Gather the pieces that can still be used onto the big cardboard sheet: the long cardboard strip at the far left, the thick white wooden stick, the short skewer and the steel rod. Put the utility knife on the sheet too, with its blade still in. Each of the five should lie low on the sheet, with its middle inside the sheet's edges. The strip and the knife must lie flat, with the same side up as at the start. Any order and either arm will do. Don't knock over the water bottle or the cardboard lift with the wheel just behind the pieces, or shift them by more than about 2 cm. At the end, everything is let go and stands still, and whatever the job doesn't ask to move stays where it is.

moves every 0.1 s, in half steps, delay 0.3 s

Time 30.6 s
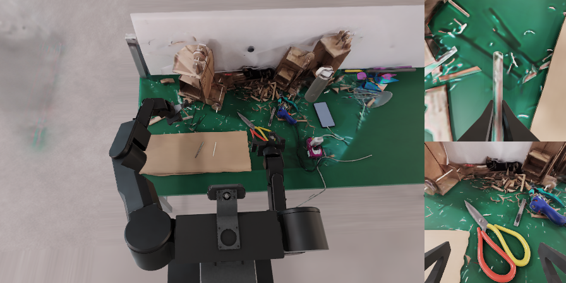C566 R561753368496539592600498506100e579763253 L463771398543589515533500406010e418702326

L502492502
L502492502
L500494502
L502496500
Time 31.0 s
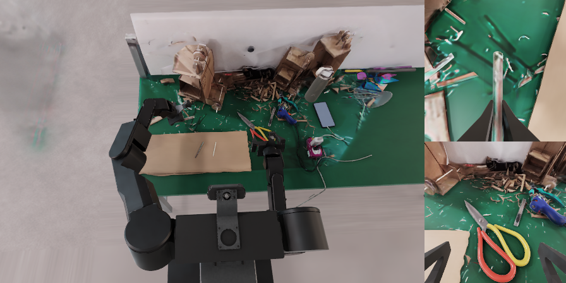C566 R561753368496539592600498506100e579763253 L463770398543589515533500406010e417703326

hold
hold
hold
hold
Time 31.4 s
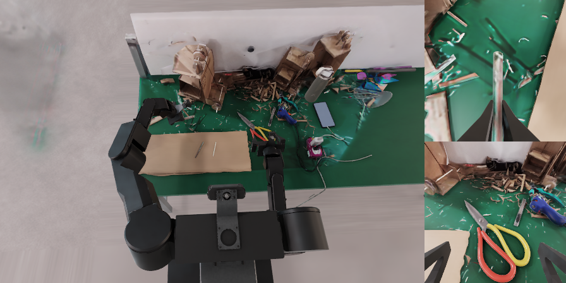C566 R561753368496539592600498506100e579763253 L464769398544588516533501406010e417703325

L503496476500492500491
L508492452500486500491
L516496419500474500491
L528492411502458498491
L547486404506460496491
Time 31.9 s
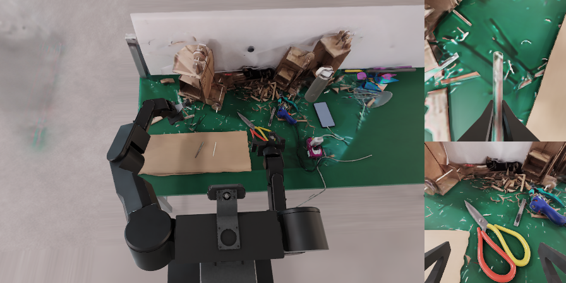C566 R561753368496539592600498506100e579763253 L463769395542589519541500409010e412707319

L550484410506458494491
L546490418506458494491
L538498418504456496491
L534512424502468498491e515564445
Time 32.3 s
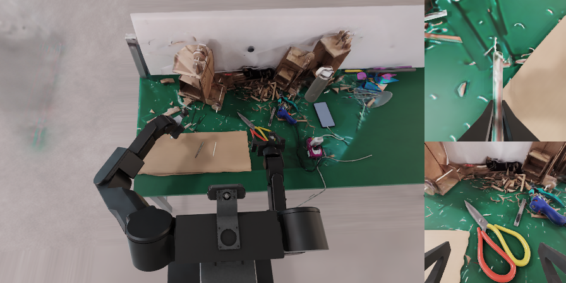C566 R561753368496539592600498506100e579763253 L465770378529589535577500436010e401721301

L537518434502480496491e520556453
L532524457502490494491
L529526471
L515522489
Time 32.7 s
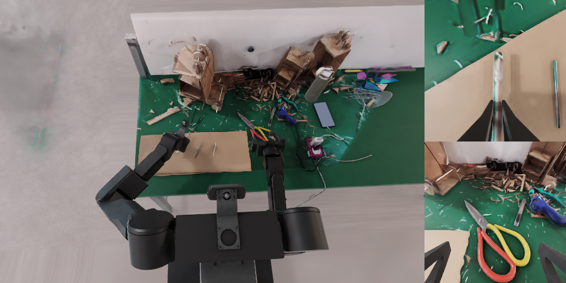C566 R561753368496539592600498506100e579763253 L467774364519589542591501458010e401731291

L512522495
L510516498
L510512498
L510510498
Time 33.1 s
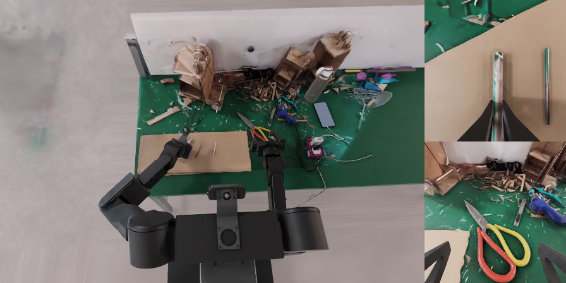C566 R561753368496539592600498506100e579763253 L468776362520588543591500458010e402734287

L510510498
L510510498
L510510498
L506510498
L502508500
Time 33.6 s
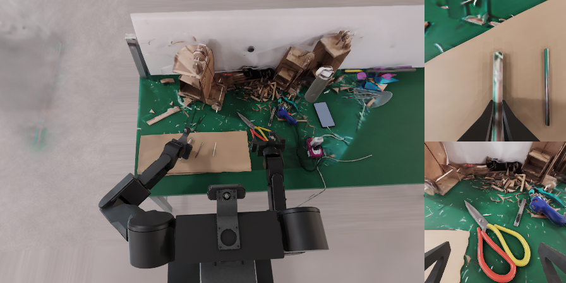C566 R561753368496539592600498506100e579763253 L469777362520588543590500457010e403734287

L500504500
hold
hold
hold
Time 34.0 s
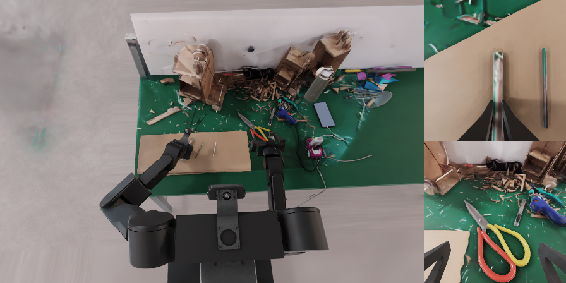C566 R561753368496539592600498506100e579763253 L470778361520588543590500457010e403735288

hold
L500500500500500500514
L500498500500500500514
L494478508500500500512
L487458515
L460442550502504500515
L434426585504506500515
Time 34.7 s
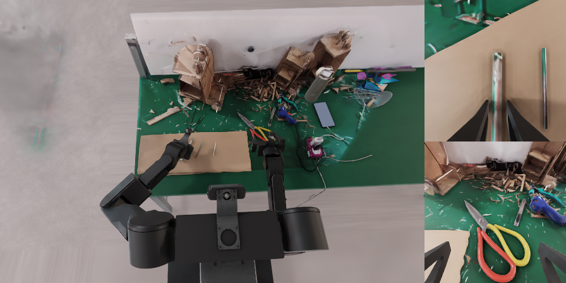C566 R561753368496539592600498506100e579763253 L469778360520589541590500457022e403733289

L394438615506504504540
L382462615502508506535
L383486609496510508540
L385490611498510506534
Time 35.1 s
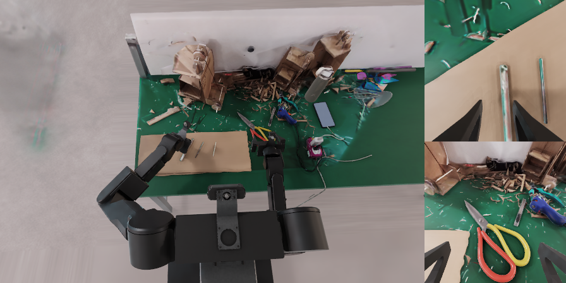C566 R561753368496539592600498506100e579763253 L464769371526589538585498447048e401727294

L393498603496508506523
L404508589494504506508
L432514573496502502500
L447516562496500502500
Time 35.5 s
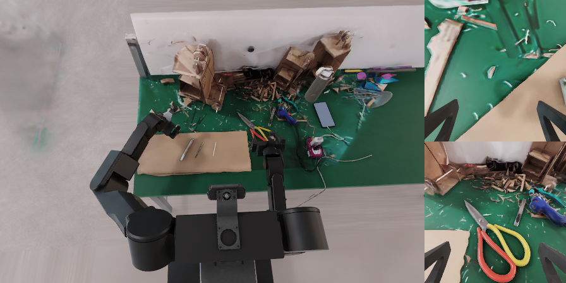C566 R561753368496539592600498506100e579763253 L445767390527590533577501436097e400715304

L460516540
L471512529498496502500
L485502513
L490494510
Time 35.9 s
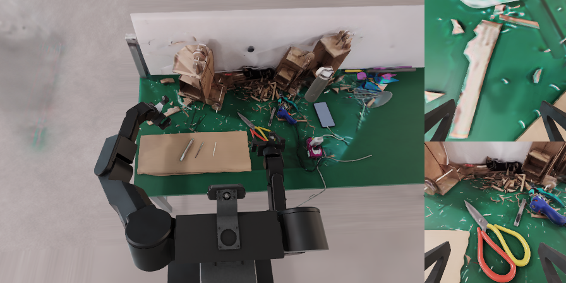C566 R561753368496539592600498506100e579763253 L436772402528591530574499433098e405708314

L496486510
L498484510
L498484510
L498484510
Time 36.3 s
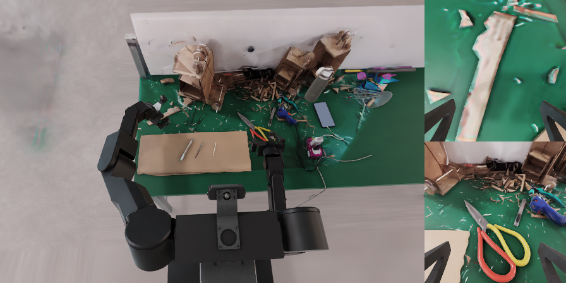C566 R561753368496539592600498506100e579763253 L435774402527592529574499433098e407707316

L500488508
L498494502
hold
hold
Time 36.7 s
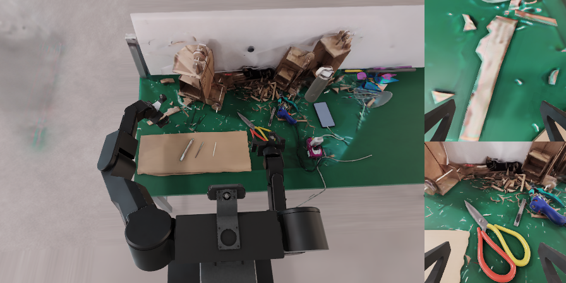C566 R561753368496539592600498506100e579763253 L435772403527591530574500433098e407707317

L504512508
L509524514
L513536515
L514540511
L502534506
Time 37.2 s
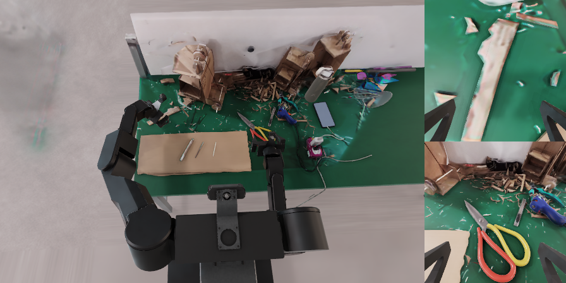C566 R561753368496539592600498506100e579763253 L436775405528591531574500433098e409707319

L494524502
L494514502
L500508500
L503506486500510502488
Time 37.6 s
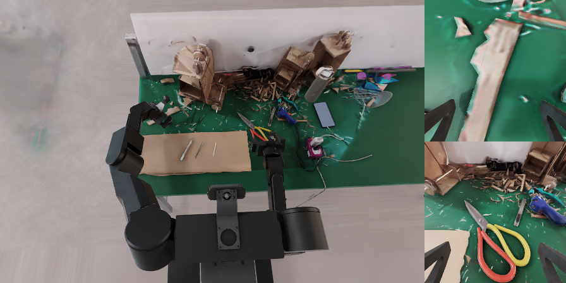C566 R561753368496539592600498506100e579763253 L437780406528591530574500433098e414707322

L503506472500524500488
L502506466498530500479
L494504468498528502487
L496510468498528504480
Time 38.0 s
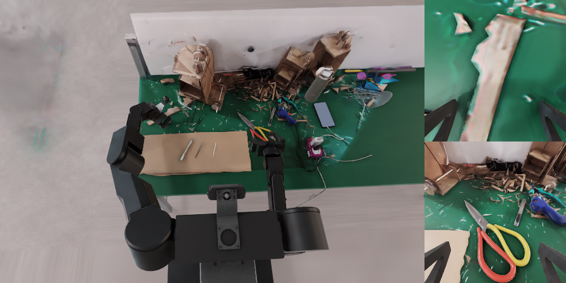C566 R561753368496539592600498506100e579763253 L438780404532591528567500425083e414705323

L491514470498526504487
L489514479498514502460
L486514489498500504460
L488512493498498504460
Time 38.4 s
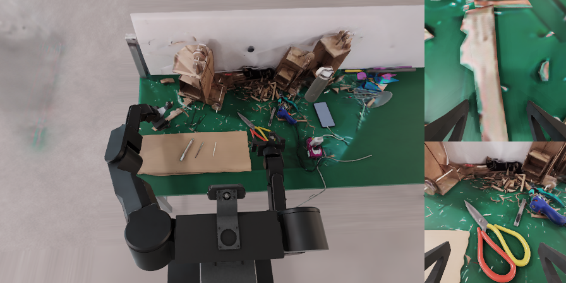C566 R561753368496539592600498506100e579763253 L440780399537590522551500414059e414704323

L492508494498500502465
L492508494498500502465
L490510494498498502465
L492494496
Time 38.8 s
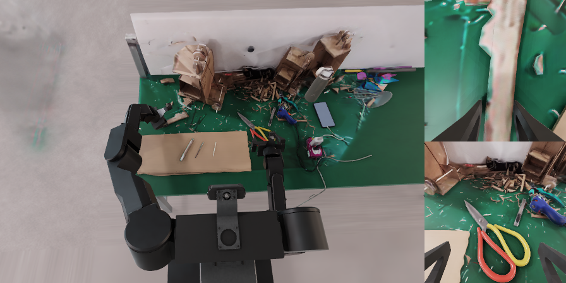C566 R561753368496539592600498506100e579763253 L439780399536591521550501413036e414702324

L492480494
L493454486
L501434482
L513442481506506494490
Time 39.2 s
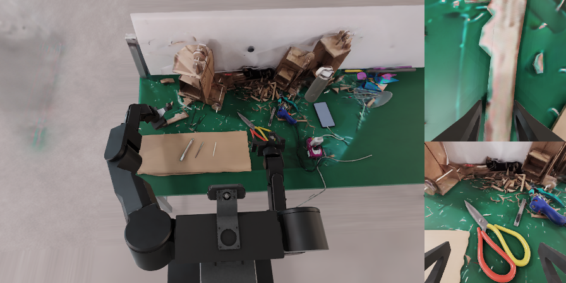C566 R561753368496539592600498506100e579763253 L437780398533592519550500414036e412702322

L521456483506508494490
L523476489504506494490
L518486497504504496490
L512490501
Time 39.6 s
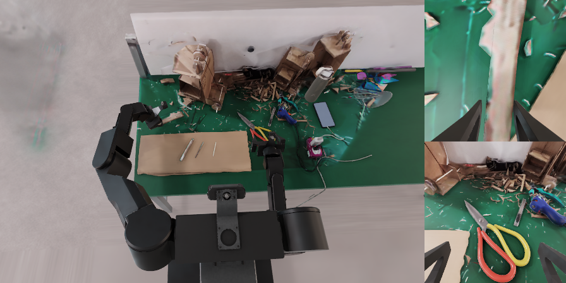C566 R561753368496539592600498506100e579763253 L435771394533592520551500414036e404702316

L510492500
L508492500
L508492498
L506494498
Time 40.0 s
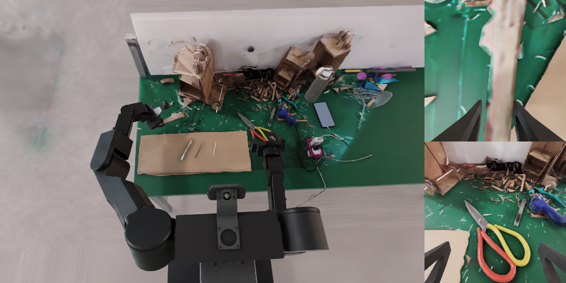C566 R561753368496539592600498506100e579763253 L436770393533592520550500414036e403703315

L504496500
hold
hold
L499496476
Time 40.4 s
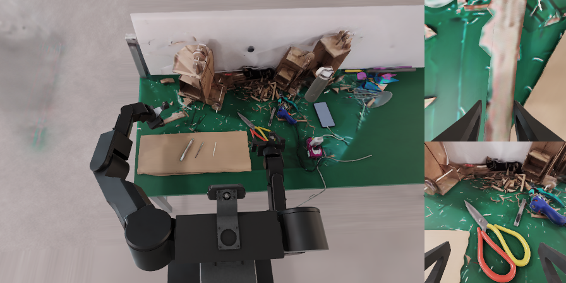C566 R561753368496539592600498506100e579763253 L437769393535592520550500413036e401704313

L496492450
L490496409
L491496389
L501500390502506500490
L509504402502508498490
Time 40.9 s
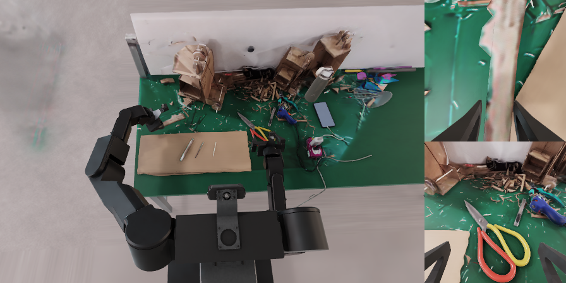C566 R561753368496539592600498506100e579763253 L434769382534592521553500415036e394705304

L514514421502506498490
L507524432
L504532452
L502534468
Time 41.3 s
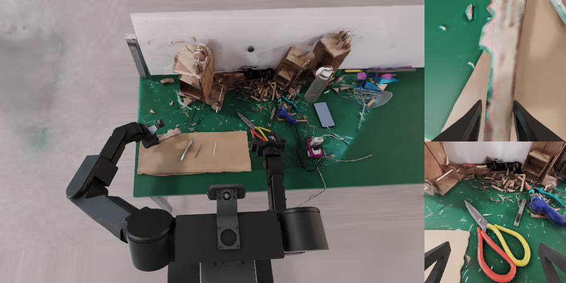C566 R561753368496539592600498506100e579763253 L434771365535591521552500414036e385706291

L503526488
L500522492
L500512500e506514498
L500508500e506514498
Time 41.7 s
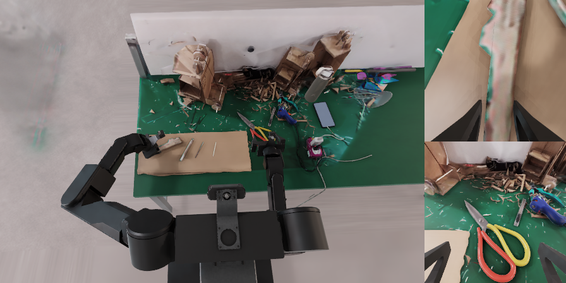C566 R561753368496539592600498506100e579763253 L434777358535591521550500414036e383708285

L504504502
L506506502
L506506500
L504506500
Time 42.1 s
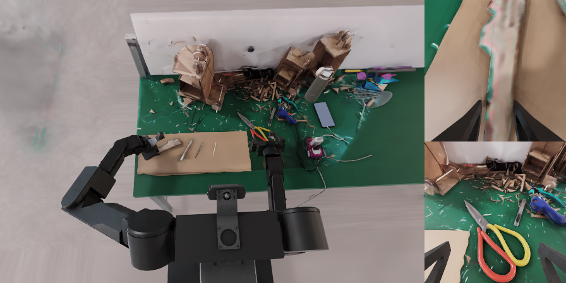C566 R561753368496539592600498506100e579763253 L433777358535591522551501414036e383709284

L504504502
L500504502
L498504502
L496502500
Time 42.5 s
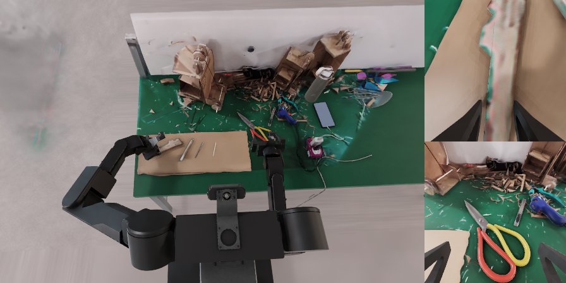C566 R561753368496539592600498506100e579763253 L434778358535591521550501414036e383709284

hold
hold
R509504520492504502492 L498500500500500500514
R520506541484508503492 L498500500500500500514
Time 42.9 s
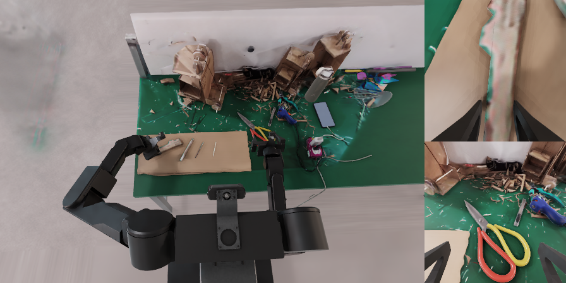C566 R561753368496539592600498506100e579763255 L434778358535591521550500414036e383710284

R533506574474520505473 L498500500498500500513
R540514588464528508478
R532524588459528510466 L498470502502500496508
R526534579455528512479 L498438500506500490508
R529546573453528510487 L486416495519502475529
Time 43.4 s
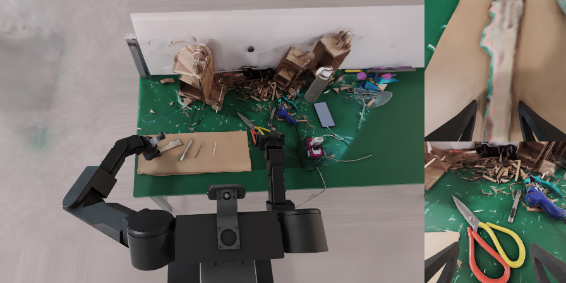C566 R567756378505557582600500494067e577762268 L434779358535592520551500414048e383709284

R524550575455528510500 L477408489528502461525
R517554563464522508500 L467438480517500473514
R510556551470516509500 L477468477509500486500
R507550528478510505500 L499482488504502492500
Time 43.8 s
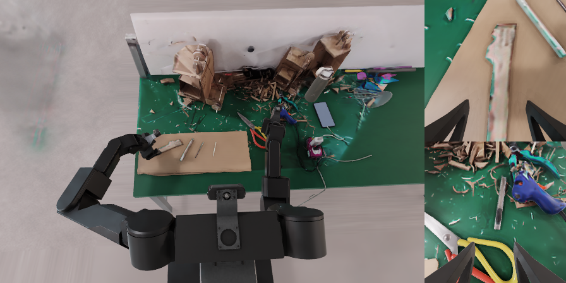C566 R575764394516581557596501472043e573756292 L431764358552579531551500414078e379705278

R501536520486506503500 L506490490
R496518510494504504500 L506494494
R496506506 L506494496
R494498504 L504494496
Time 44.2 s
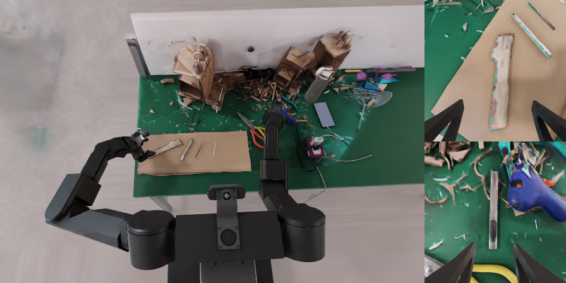C566 R577772399517588544594499466043e572752302 L429762356556576534551500414078e376702274

R492496506 L506494496
R492496506 L504494496
R492496506 L502494498
R492496504
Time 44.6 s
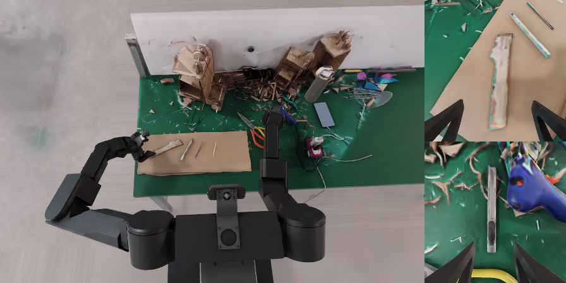C566 R577773399517589543594499465043e571751302 L429761356557575533551500414078e376702274

R496498502
hold
hold
hold
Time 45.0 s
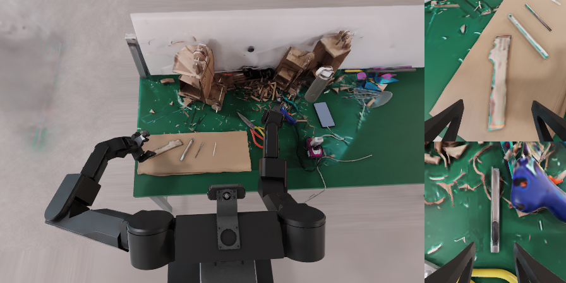C566 R576773399516589544594500465043e571751303 L430761356557575533551500414078e376702273

hold
R505512512
R509524522500498500500
R509536520
R509542514
R510536506
R510526500
